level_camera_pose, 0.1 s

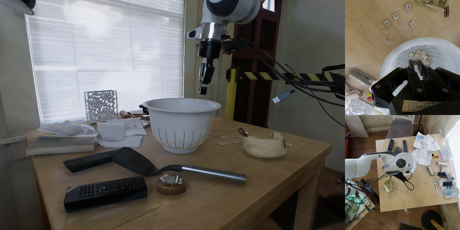R 109 77 722, -12 99 0, 4 1 -100, 17. Camera 275, 0 23 97, 100 -1 0
R527519430488599500504501400017

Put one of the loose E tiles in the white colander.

R522527426492600500501500400000
